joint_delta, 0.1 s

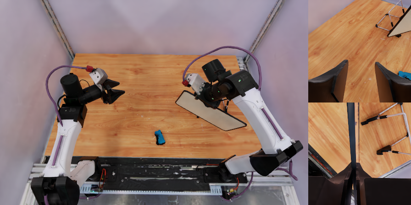R joints 30 80 97 -83 -2 -33, 238 -190 265, 33 23 -92, 86 -48 19, 5. L joints 2 57 51 -6 57 11, 293 178 301, 57 -81 -11, -82 -57 -1, 44. Camera -169 29 956, 51 0 -86, 1 -100 0

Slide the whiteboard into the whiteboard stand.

R513449445487530341495 L500500500500500500501
